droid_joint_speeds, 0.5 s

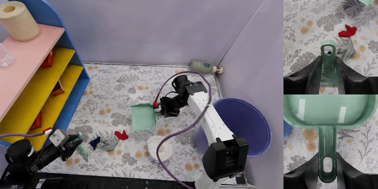R joints 13 108 95 -71 -35 -83, 347 -156 147, -5 57 -82, 99 13 2, 27. L joints 5 28 37 -38 42 22, 194 217 216, 71 -61 -37, -66 -75 -3, 20. Camera 48 -37 864, 49 0 -87, 2 -100 2

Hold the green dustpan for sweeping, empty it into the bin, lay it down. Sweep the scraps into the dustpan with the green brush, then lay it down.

[0.08, 0.49, 0.34, -0.15, 0.11, -0.42, 1.00, 0.18, 0.35, 0.11, -0.33, 0.28, 0.56, 1.00]
